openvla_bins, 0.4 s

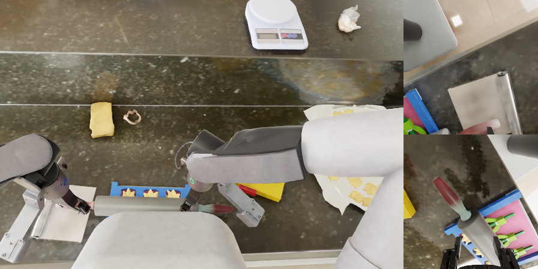R -26 163 799, -20 49 85, -55 67 -51, 50. L -312 174 796, -9 47 88, -93 -35 9, 49. Camera 846, 9 -56 -82

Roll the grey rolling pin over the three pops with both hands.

155 133 128 121 164 173 181 128 128 127 127 128 128 180
